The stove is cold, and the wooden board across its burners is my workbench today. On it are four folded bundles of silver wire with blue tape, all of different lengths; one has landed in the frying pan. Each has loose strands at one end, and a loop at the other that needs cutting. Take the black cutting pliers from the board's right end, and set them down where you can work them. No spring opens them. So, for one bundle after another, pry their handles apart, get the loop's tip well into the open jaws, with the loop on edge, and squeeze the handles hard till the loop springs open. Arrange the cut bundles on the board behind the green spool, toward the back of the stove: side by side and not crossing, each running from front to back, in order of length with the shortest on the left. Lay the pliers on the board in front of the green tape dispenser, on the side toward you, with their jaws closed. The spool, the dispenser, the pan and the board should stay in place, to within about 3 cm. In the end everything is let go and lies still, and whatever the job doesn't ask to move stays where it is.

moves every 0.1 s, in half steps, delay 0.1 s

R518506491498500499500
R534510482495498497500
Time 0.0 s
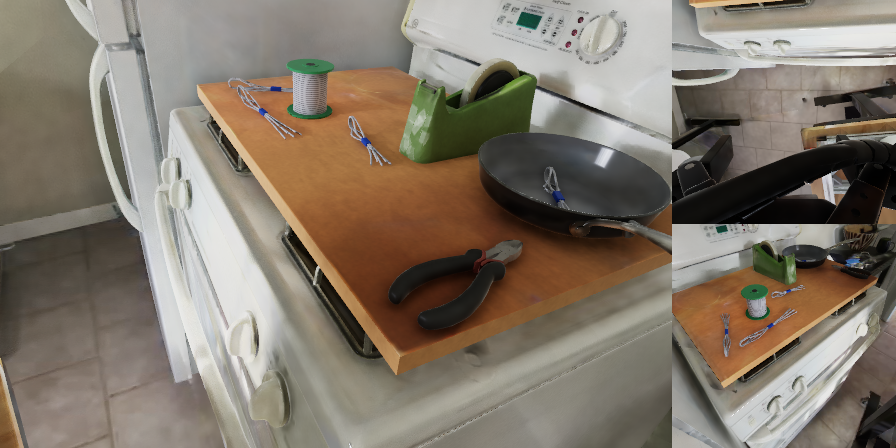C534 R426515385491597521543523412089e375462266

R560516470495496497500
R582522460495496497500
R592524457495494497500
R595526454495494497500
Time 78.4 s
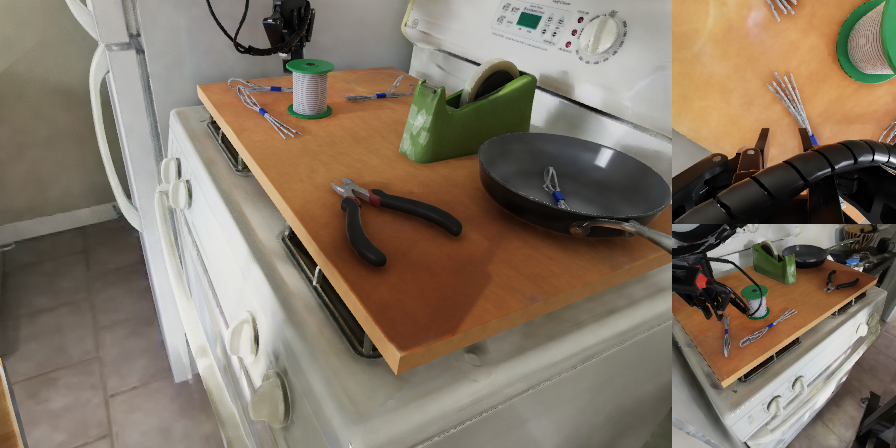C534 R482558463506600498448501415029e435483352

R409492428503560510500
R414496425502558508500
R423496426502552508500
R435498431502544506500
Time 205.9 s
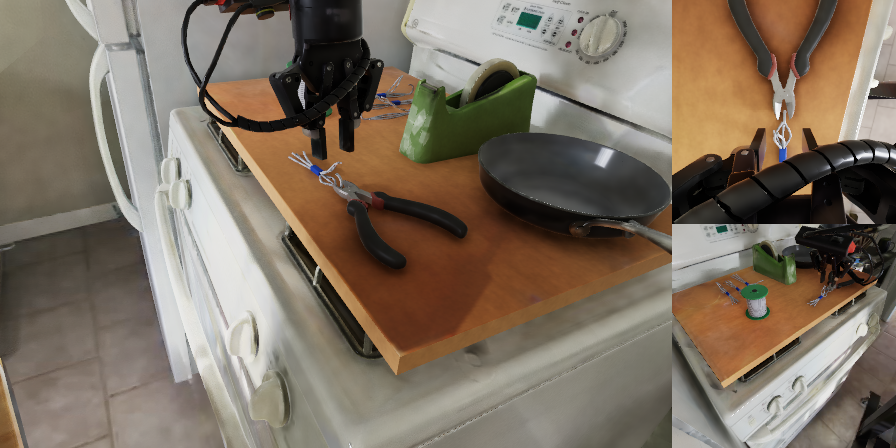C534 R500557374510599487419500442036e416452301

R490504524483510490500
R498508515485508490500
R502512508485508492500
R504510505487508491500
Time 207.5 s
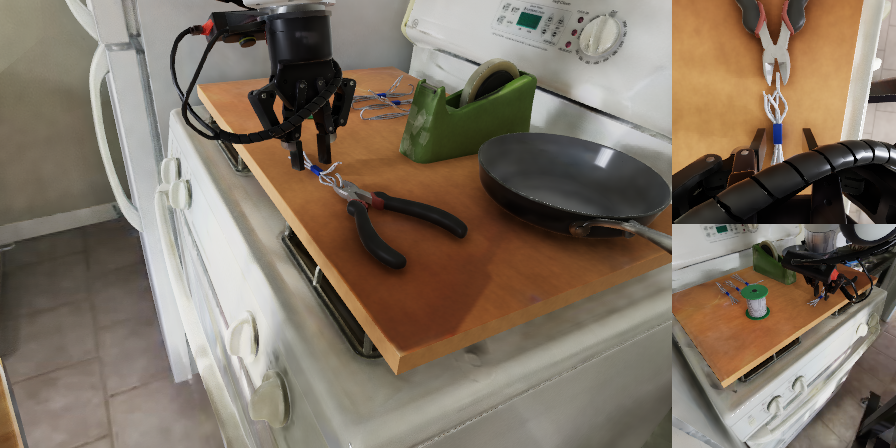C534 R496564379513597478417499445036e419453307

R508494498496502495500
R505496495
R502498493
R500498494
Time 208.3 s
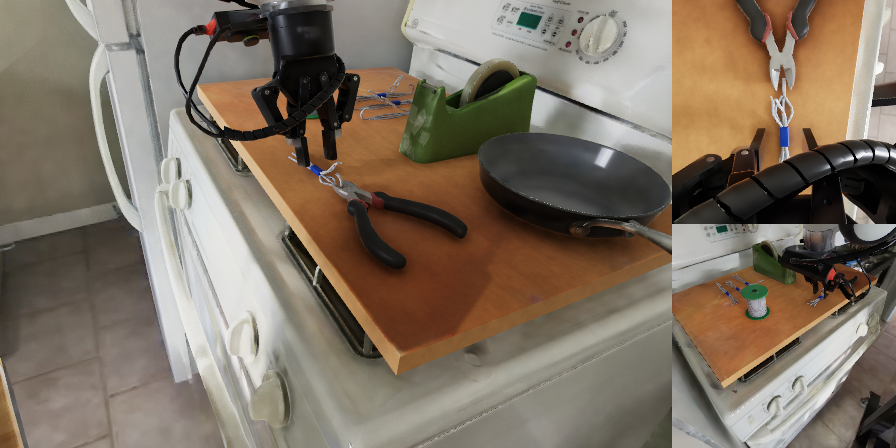C534 R498563379515596477416500446036e419453307

hold
R498510501501498502500
R498520501501494502500
R498522501
R498520501
R501514502502496499494
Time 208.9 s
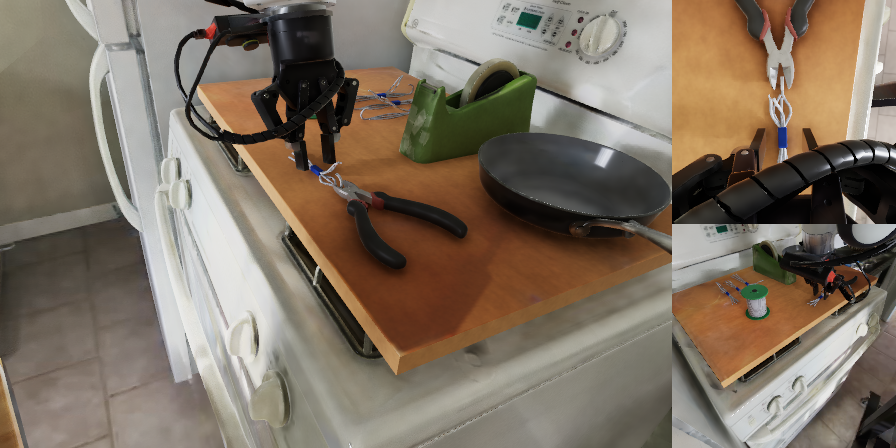C534 R497565379515596475416499446036e420453308

R501508502504496499494
R501504504504496499491
R501504504
R501504504504496499471
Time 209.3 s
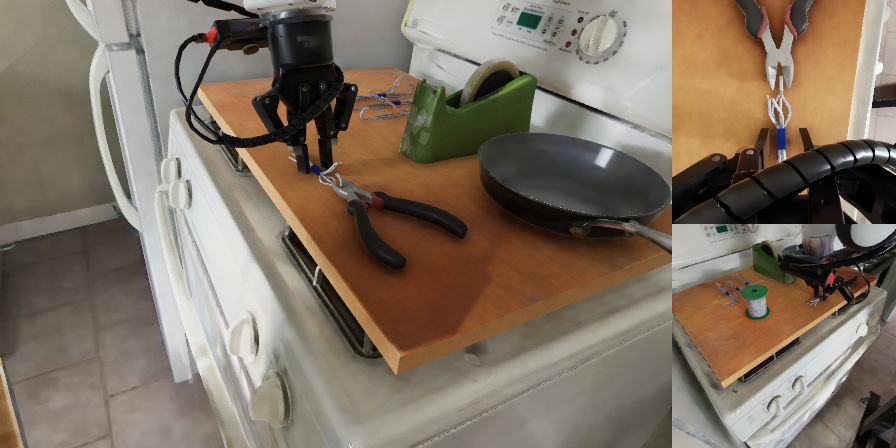C534 R497565379515596475416499445026e420453308

R501504502504496499475
R500504500502496499476
R499502496502496499486
R499502496502498499493
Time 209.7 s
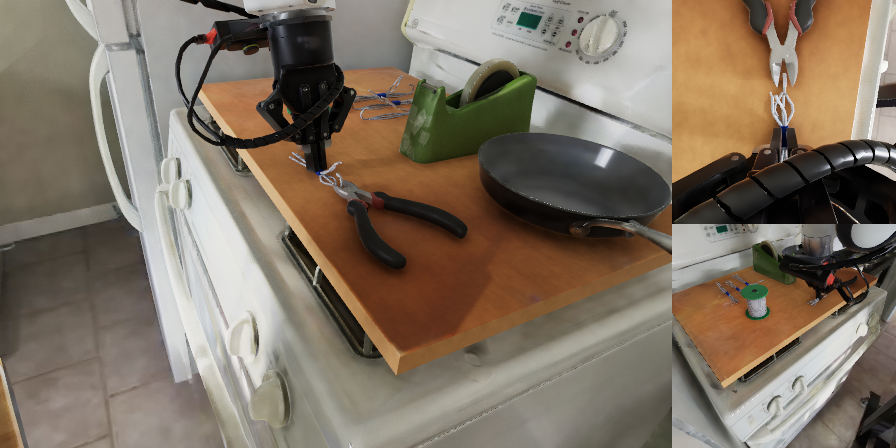C534 R498566380515596476417500444008e420453308

R499502496500500500493
R499502496500500500493
R499502496
R499502496
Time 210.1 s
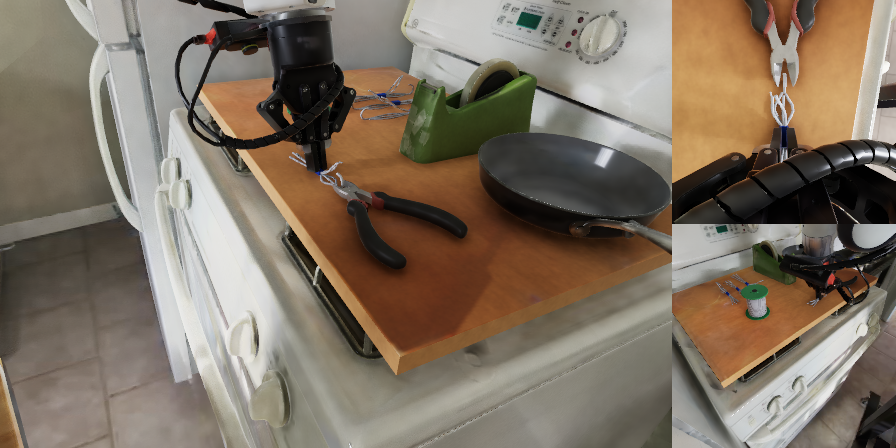C534 R498566380516596477417500444008e419453308

R499502496
R499502496
R499480496
R499460496501498502493
R502424514500482500493
R504388530500468500493
R510374566498456501493
R515376598499452502493
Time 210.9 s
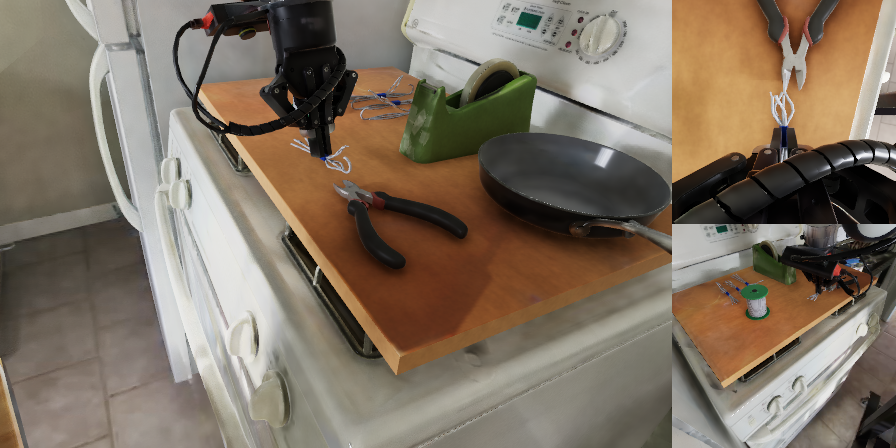C534 R500556382520596480426502433008e418452306

R515404612497454503493
R518432615495458504493
R520456615495462505493
R524470614495464505493
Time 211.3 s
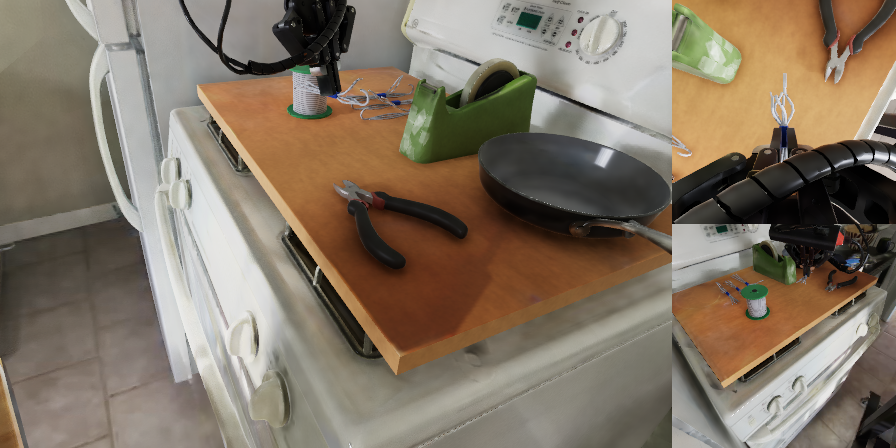C534 R502544395525596486443503418008e418453309

R525476616495466505493
R525476616495466505493
R523478618495466504493
R524478620495466504493
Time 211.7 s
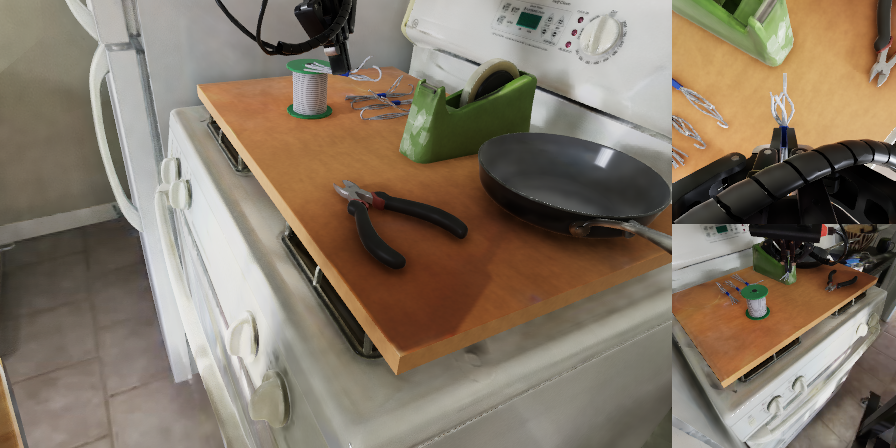C534 R506541409527596491460503408008e424456316

R523480618495466504493
R524482620495464504493
R526486620495464504493
R525488618494466502493
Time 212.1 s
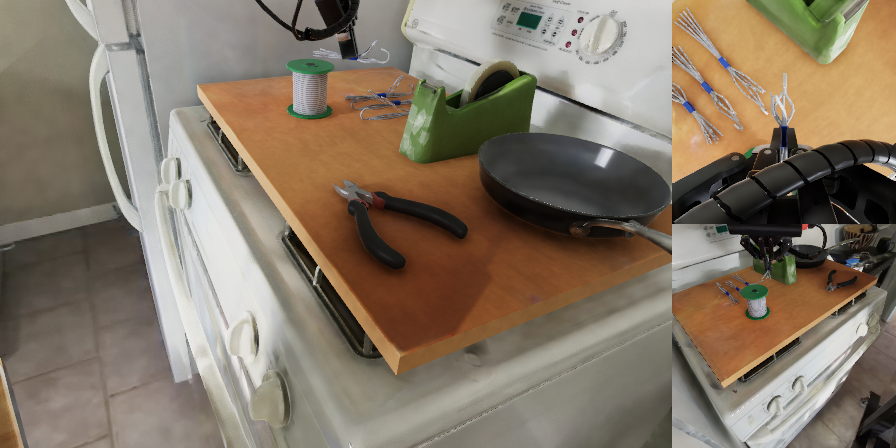C534 R509540424528596496478502403008e429461324

R526490620494466502493
R524490620494466502493
R524492620494464502493
R524500620496464501493
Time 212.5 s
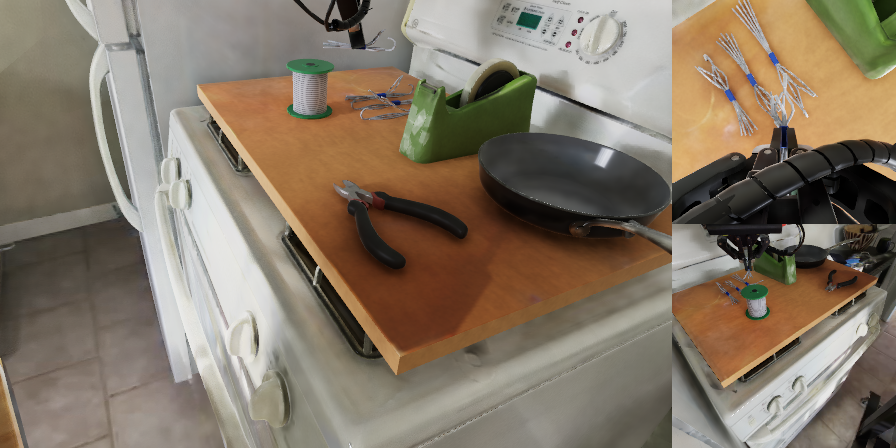C534 R512540437528596500494502400008e434466332

R523508618496464501493
R523514616497466503493
R521530609497466503493
R521546602496466501493
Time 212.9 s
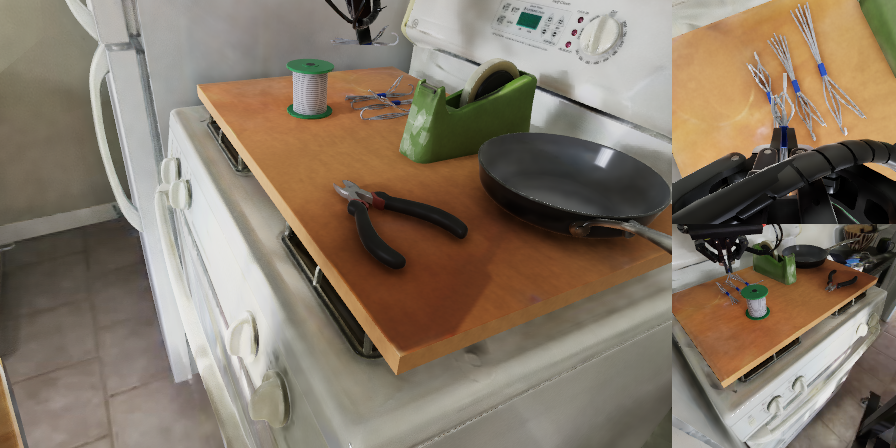C534 R516542453528596505515501401008e441477343

R519556595496466501493
R511566576498466501493
R506566559498470501493
R502558545500474500493
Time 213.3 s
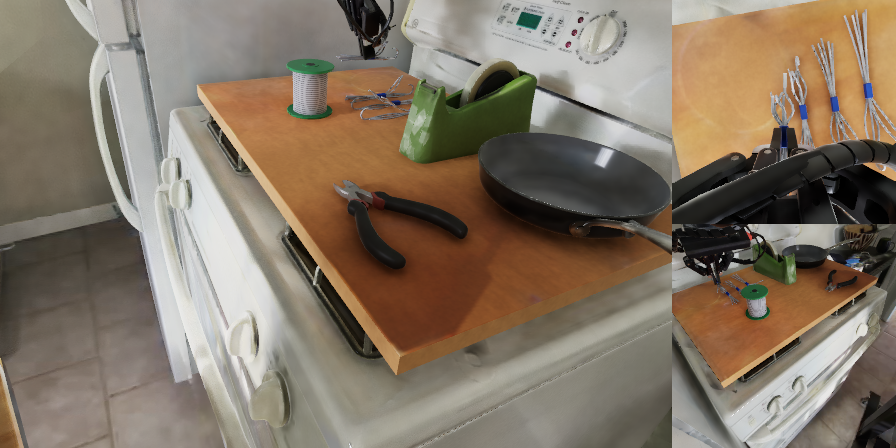C534 R519553462526596508532499405008e445487350

R502544537502478499493
R500526529502484501493
R498520523502488501493
R497516520502492501493
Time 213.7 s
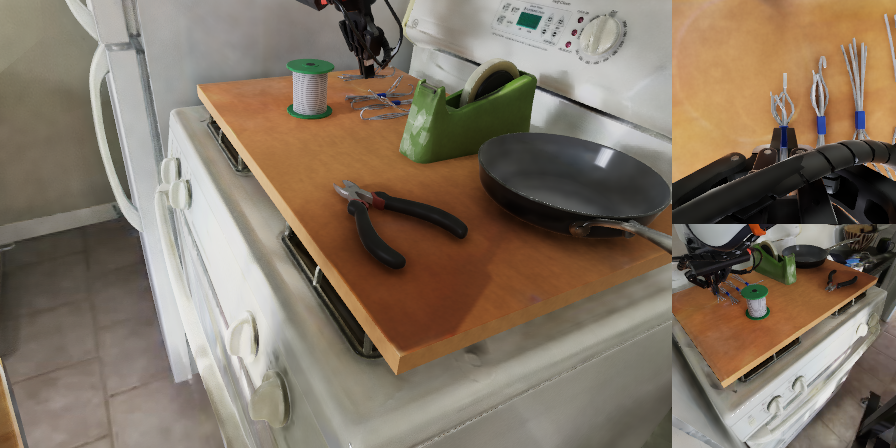C534 R519560464525596510541499409008e446491352

R495516518
R494518516
R492518515
R491514513502498499493
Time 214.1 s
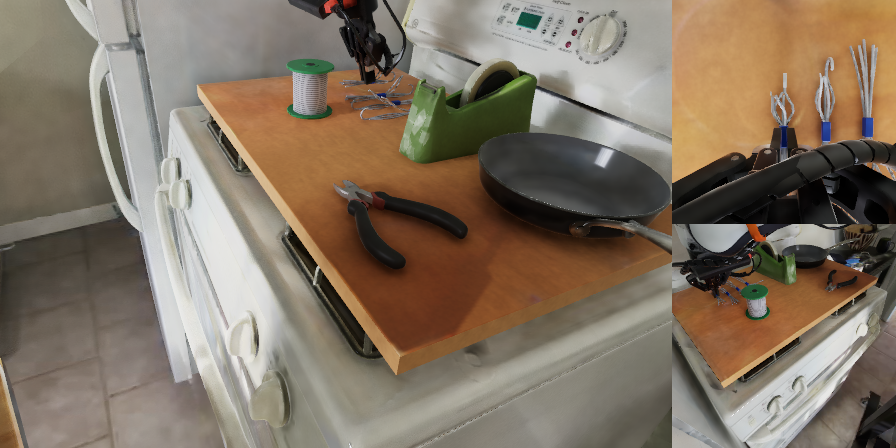C534 R520563465525596511542499409008e447492352

R491514513
R493512510
R493508510
R493504510
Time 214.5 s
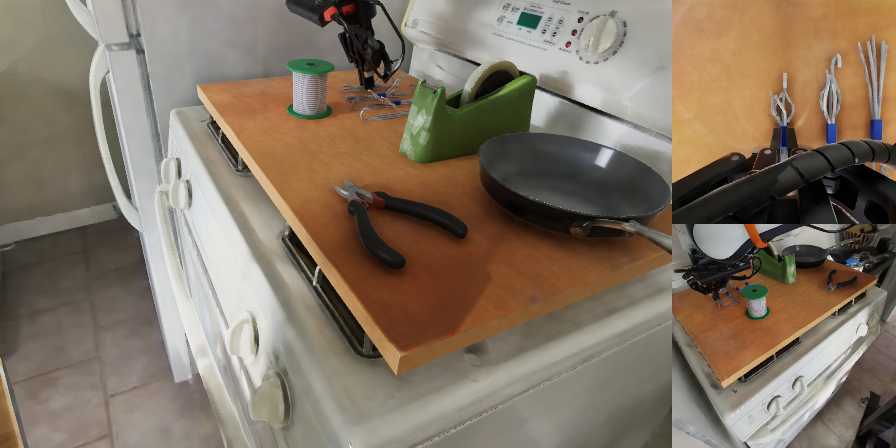C534 R520565465525596511543499410008e447492352

R493500510
R493498510
R494498510
R494498510
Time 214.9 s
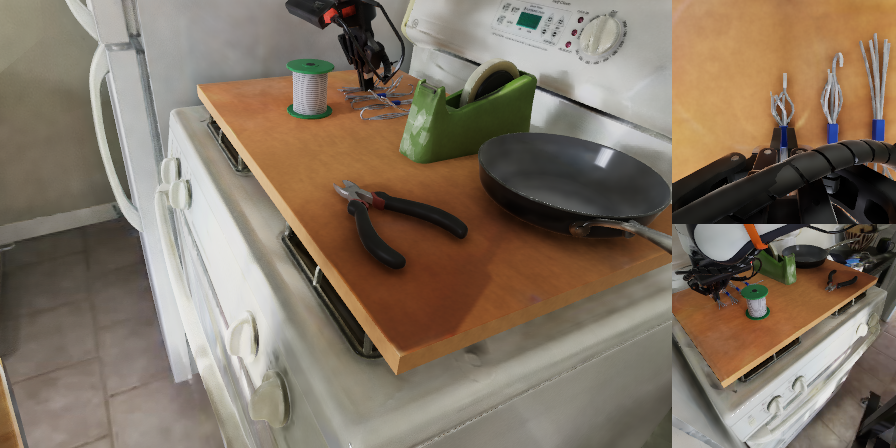C534 R519565465525596512543500410008e447492352

R496498507
R498498507
R499500504
R501500504
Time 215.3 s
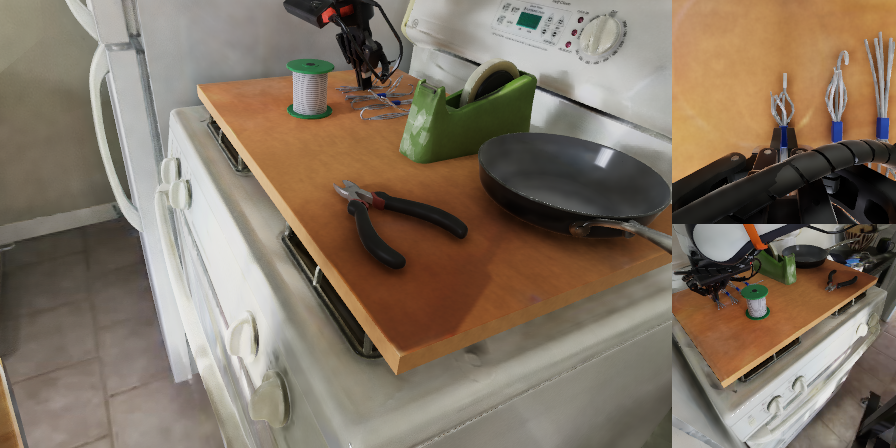C534 R519565466525596512544500410008e447493352

hold
R503500503
hold
hold
hold
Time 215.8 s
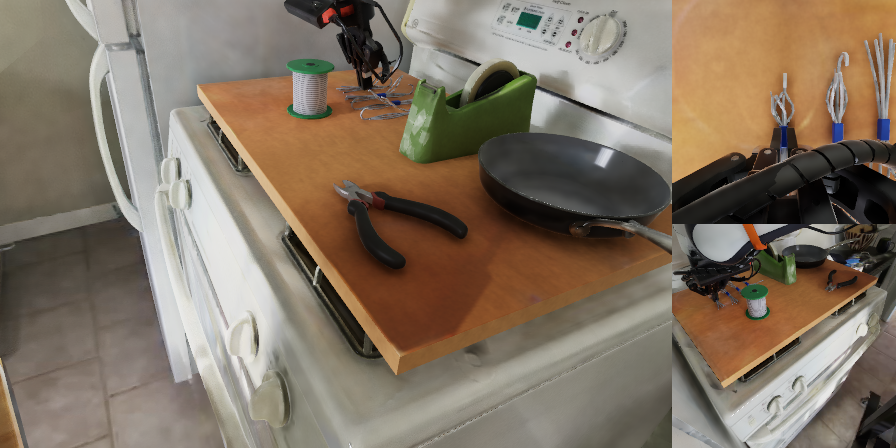C534 R519565466525596512543500410008e447493352

hold
hold
hold
hold
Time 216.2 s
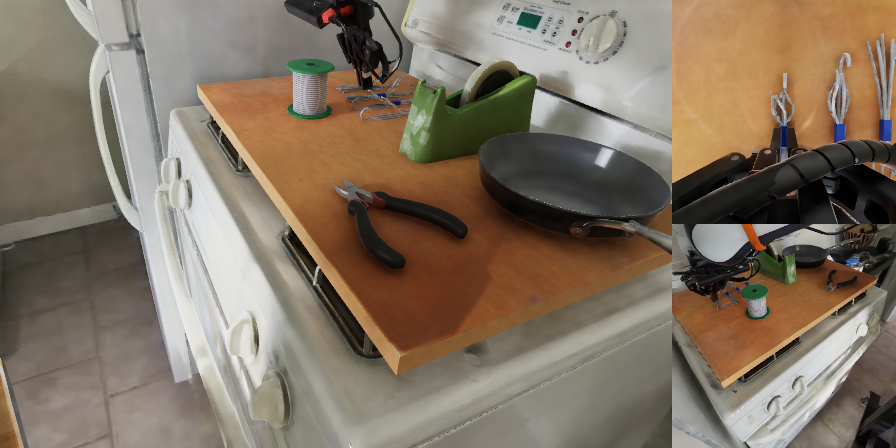C534 R519565467525596512543500410008e447493352

hold
R499498496498500501516
R499498496498500501516
R499500496498500501515
R499500496498500501506
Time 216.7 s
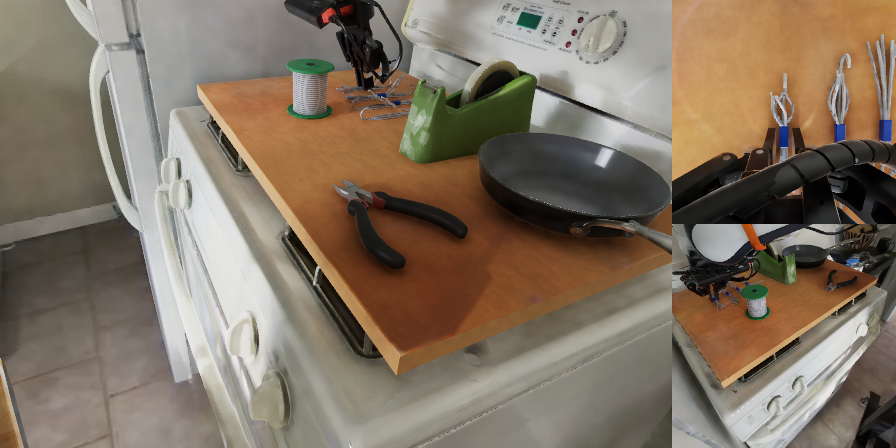C534 R519565467525596512543500410024e447493352

hold
hold
hold
hold
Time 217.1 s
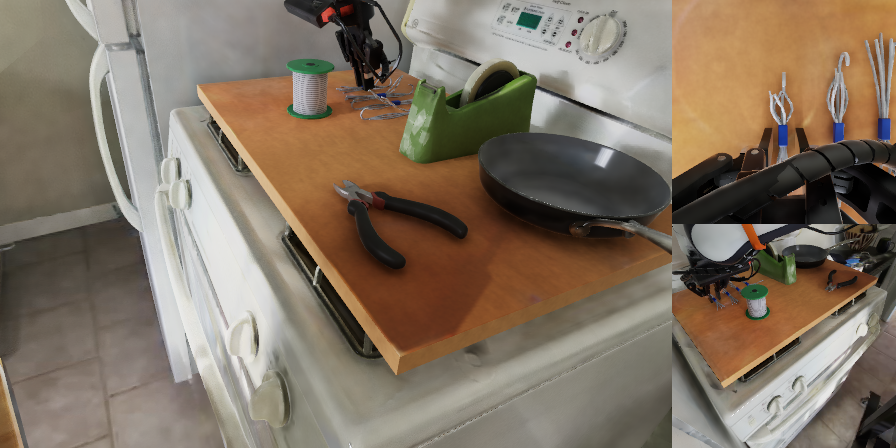C534 R519565466525596512543500410024e447493352

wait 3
R500480500
R500460500
R496424487499510502510
R490396472499522504510
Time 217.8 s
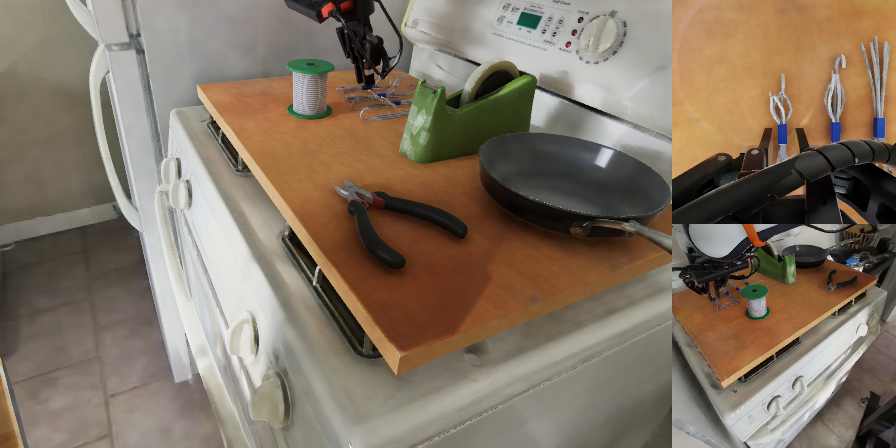C534 R519561466525596511542499409026e447492352

R481400447498530507519
R471412429500532508511
R465432414498532509509
R467460426498524509500
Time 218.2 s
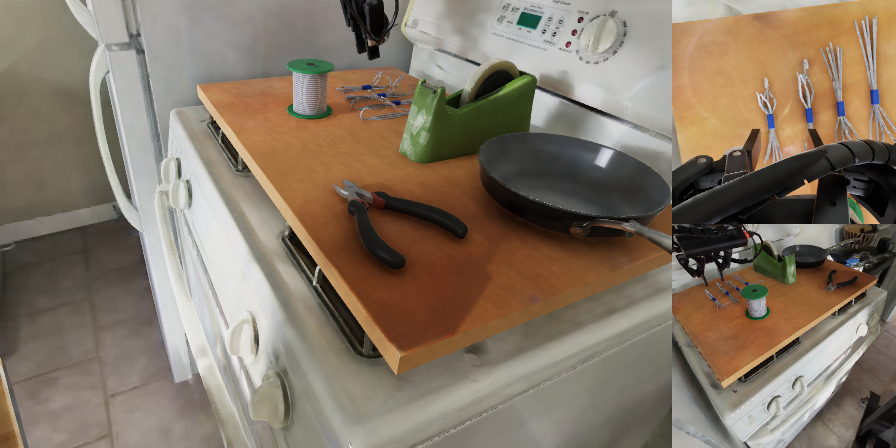C534 R518547460526596507529499404045e445488350

R465476414499524511511
R462486403499526511511
R462486388499530513509
R465490406501524510500
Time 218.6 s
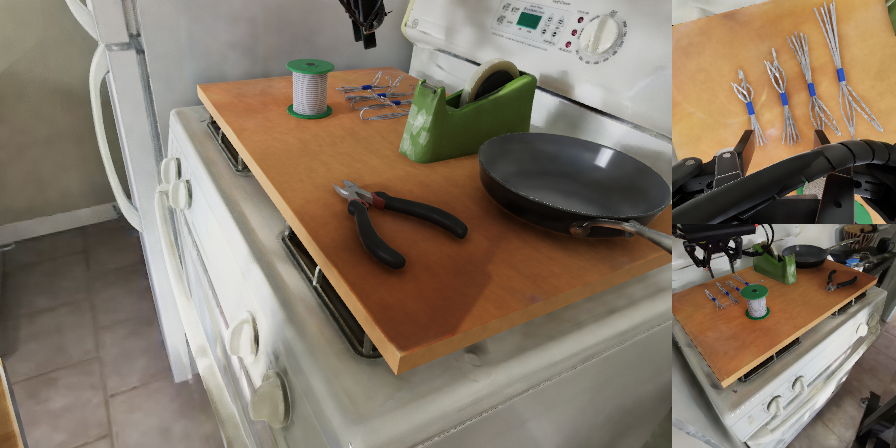C534 R516543451524597502517498401056e442479344

R463490400503526510511
R462492396503528510511
R461496386505530509509
R466498410504524507500
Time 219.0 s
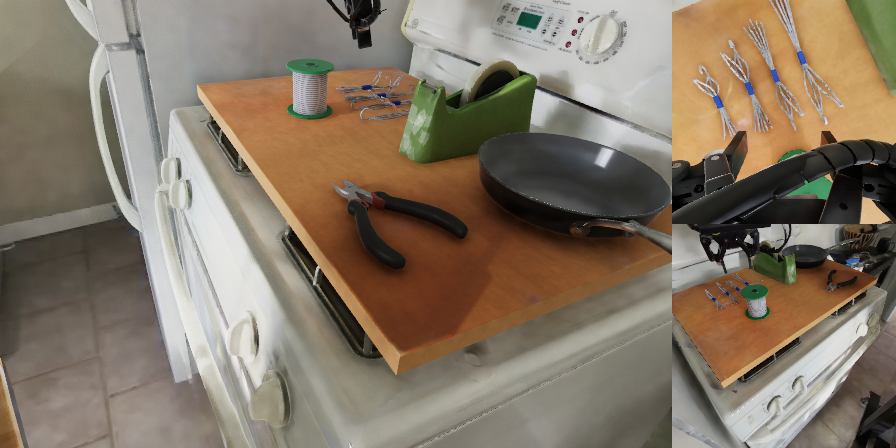C534 R513541439521598498504497400068e439471337

R467500405507524509512
R468502403507526509512
R469504392507530509510
R473504412508524506500
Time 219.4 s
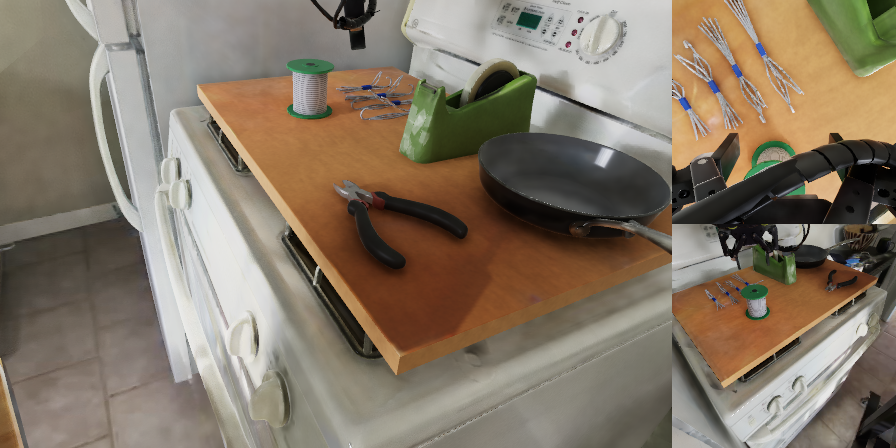C534 R512540427518598495492497400080e435465330

R472504410508524506509
R471506406509528508509
R472510396509532508507
R476508415510524506500
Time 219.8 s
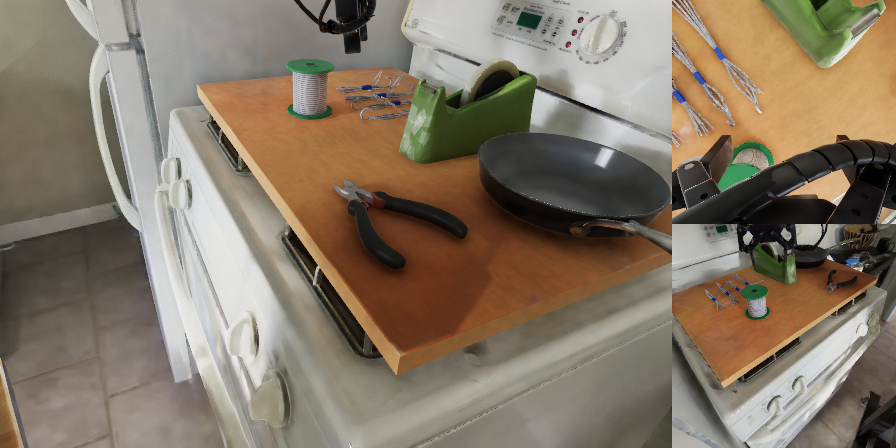C534 R511540415515599493479496402089e431460323

R477510413510524506500
R476512409510526507500
R477514398510532507500
R479512419510524506500
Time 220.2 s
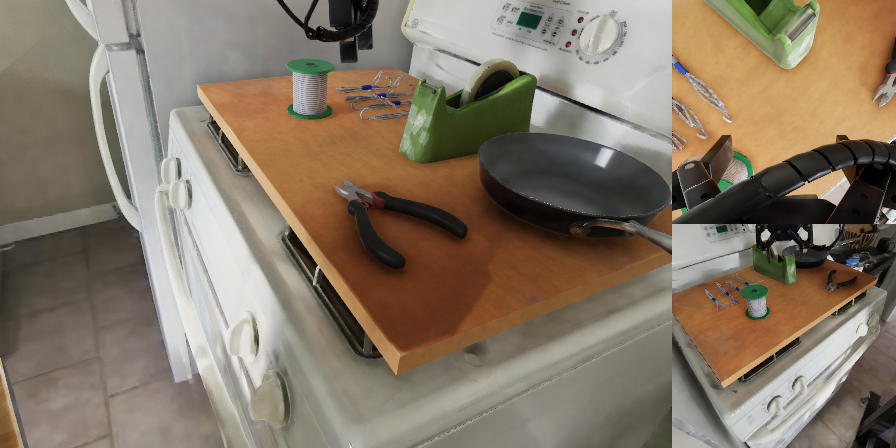C534 R510540403512599492468496405089e427457316

R480514416510526506500
R482516414512528505500
R483520403512532505500
R484518421512524505500
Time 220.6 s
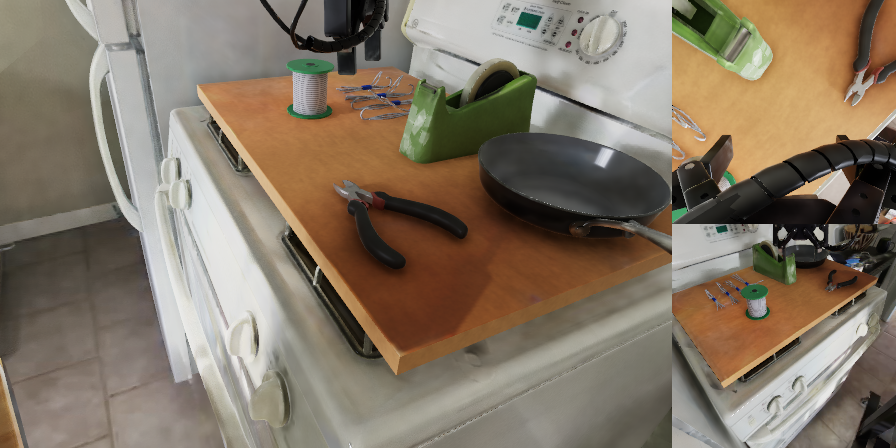C534 R511541392509599492456497410089e424455311

R485520419512526505500
R487524416512528505500
R488528408512532505500
R487524427511524503500
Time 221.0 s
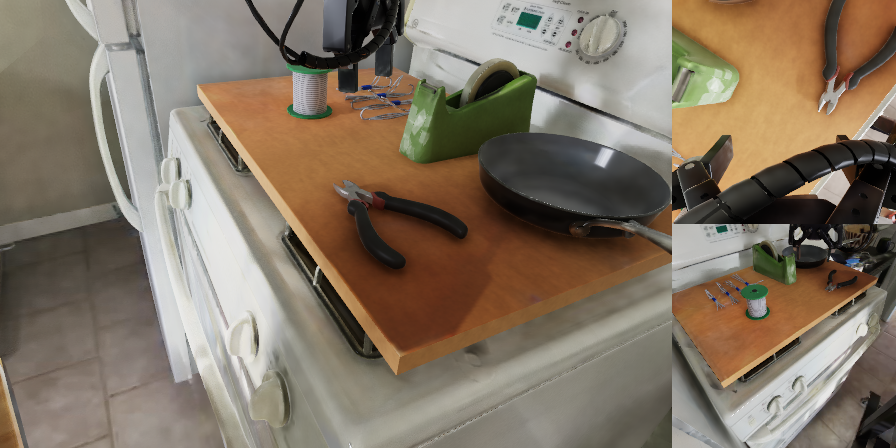C534 R512543380506600492446497416089e421453306

R489530426511526503500
R489536426511528503500
R493544417512532505500
R490536434511526503500
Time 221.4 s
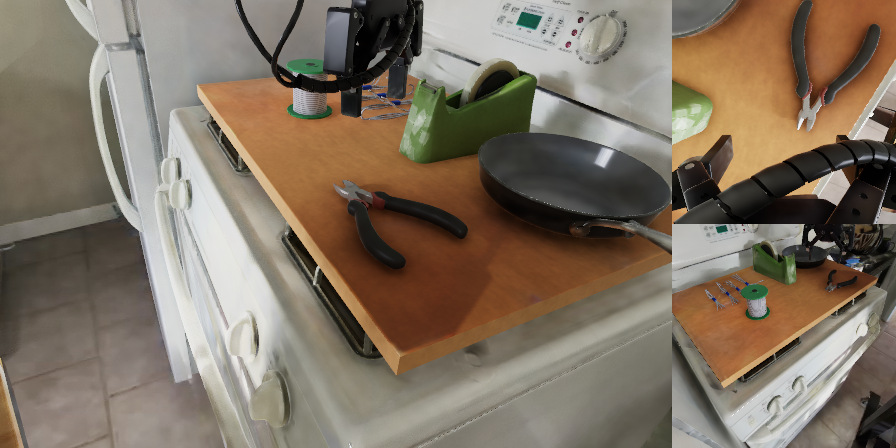C534 R514546369504600493436497423089e419452302

R491548438513526502500
R490558444513528502500
R490566444513530502500
R491558453511526501500
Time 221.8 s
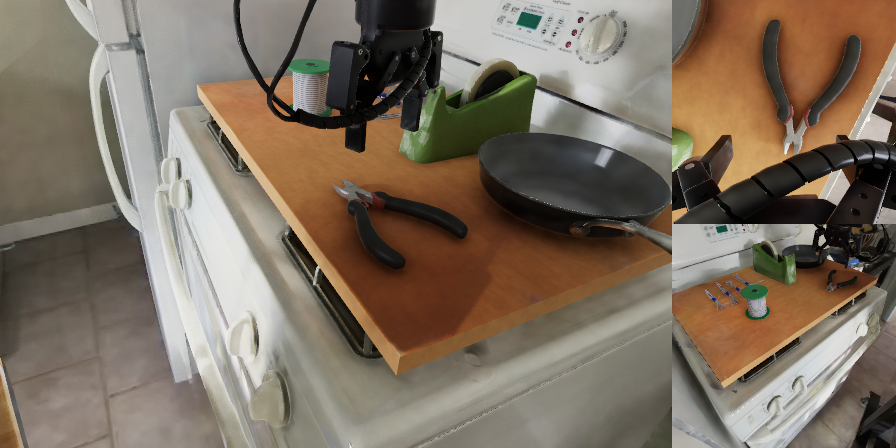C534 R516553360501600495428497431089e419452300

R487556468511522501500
R485550484511518501500
R483550492511516501500
R486546494508514500500
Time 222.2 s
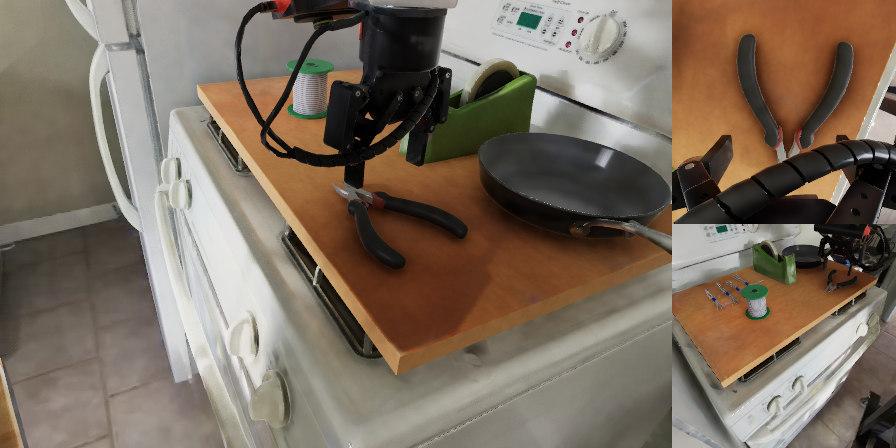C534 R516559356500600496422498437089e419452300

R490544494508512500500
R490540494508512500500
R490532494508510500500
R491530496506508500500
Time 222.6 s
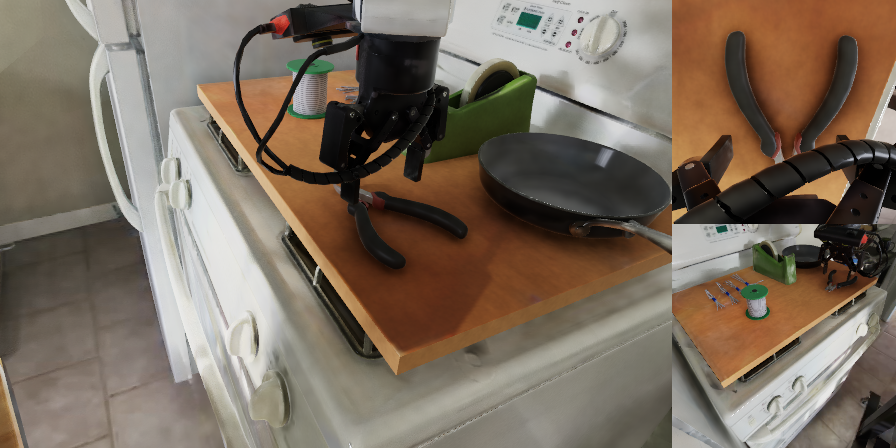C534 R515563356500600497421498439089e420452300

R491530496506508500500
R491532496506506500500
R491530496506506500500
R491524496506506500500
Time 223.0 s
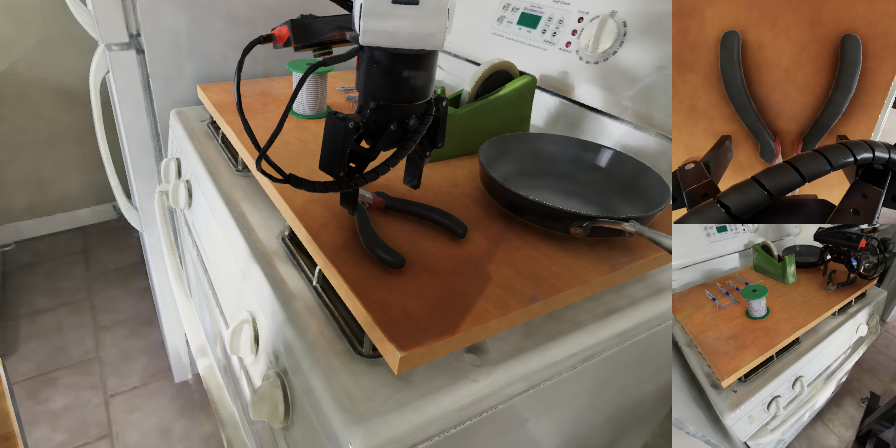C534 R515565356500600497420498440089e421452301

R491520496508506500500
R491516496508506500500
R491514496508506500500
R491514496506506500500
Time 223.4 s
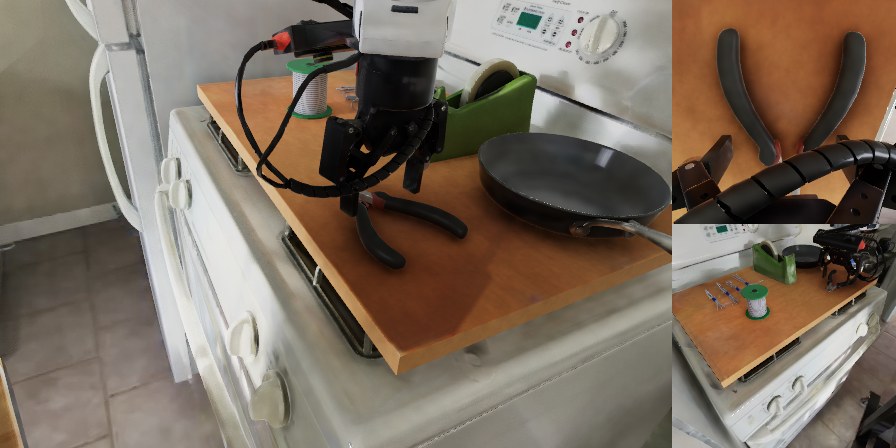C534 R515566356500600498420499440089e421452301

R491512496506504500500
R491506496
R493500498
R494494500
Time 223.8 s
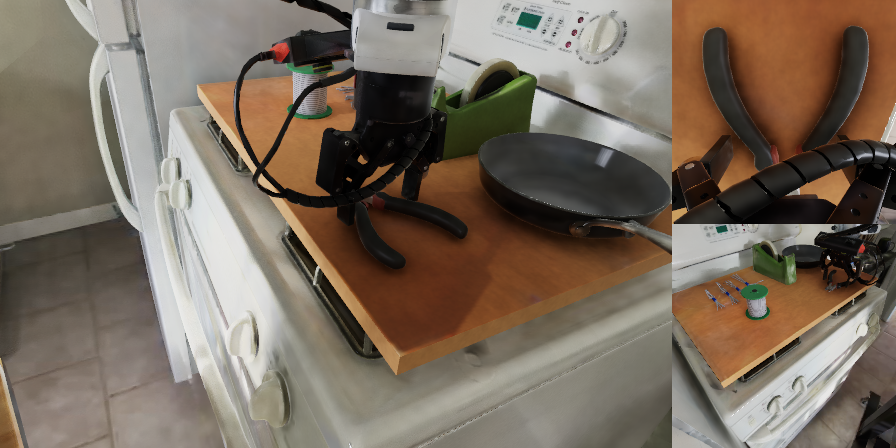C534 R515569356500600500418500443089e421452301

R496492501
R496494501
R498496501
hold
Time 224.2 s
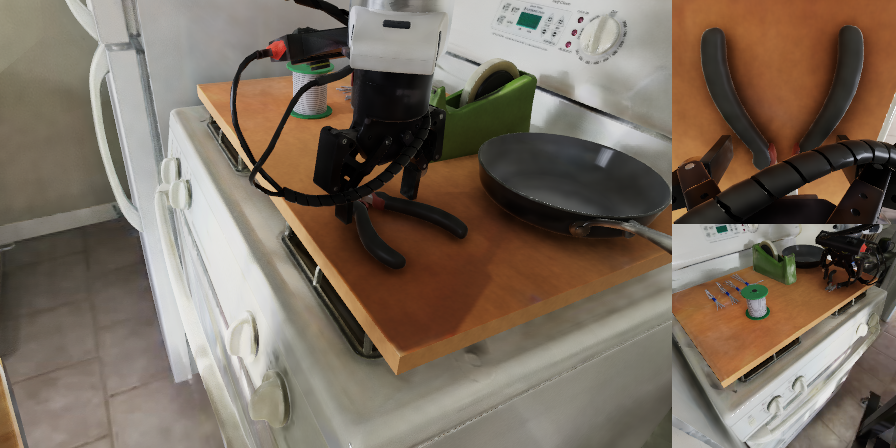C534 R514567356500600500418500443089e420452300

hold
hold
hold
R500500500498500501486
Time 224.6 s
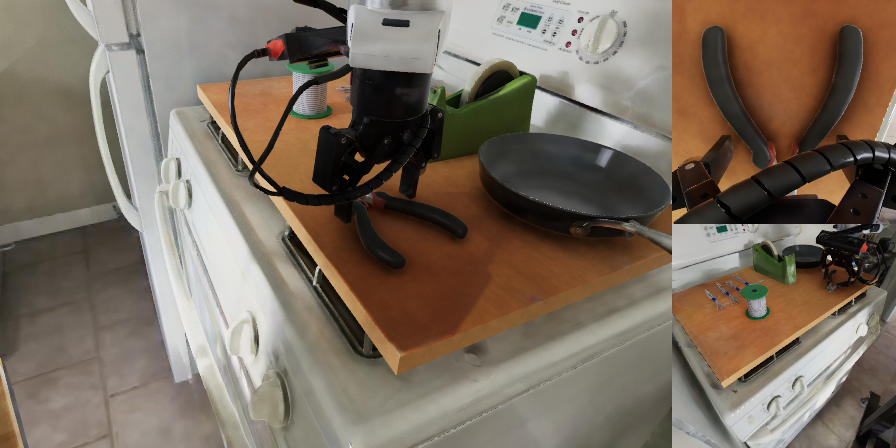C534 R514567356500600501419501442089e420452300

R500498500498500501486
R500496500498500501474
R500494500498500501485
R501494498498500501460
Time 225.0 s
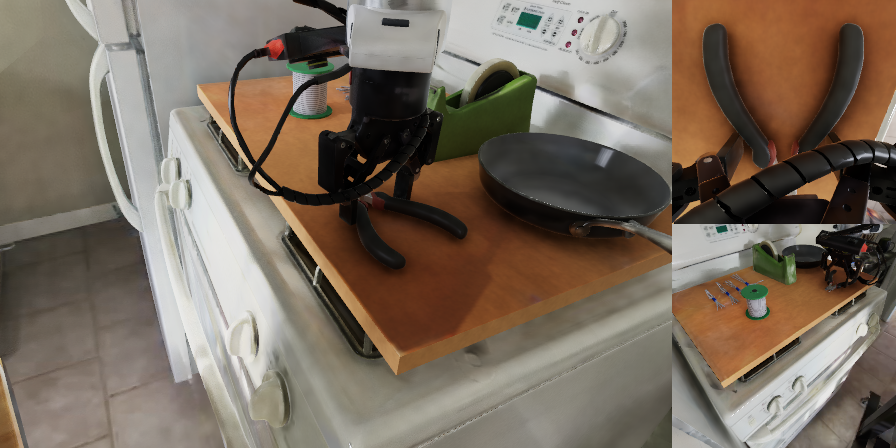C534 R514567356500600501419501442065e420452300

R501496498498500501460
R501496498498500501460
R501496498498500501460
R501496498498500501460
